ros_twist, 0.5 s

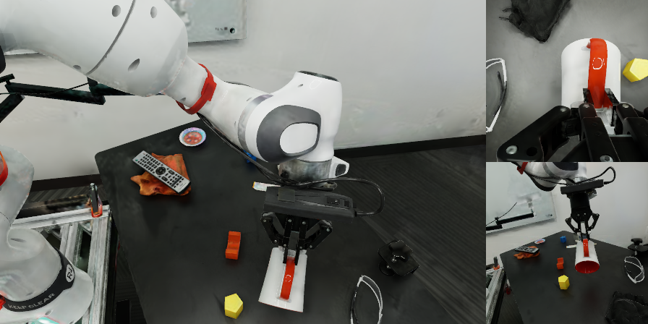R 496 -74 173, -16 -40 -90, -93 37 0, 17. Camera 342 -359 784, 14 66 -74, 98 -20 0

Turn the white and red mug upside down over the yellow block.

twist: {linear: {x: -0.082, y: 0.014, z: 0.022}, angular: {x: 0.44, y: -0.17, z: -0.18}}
gripper: {position: 0.000}
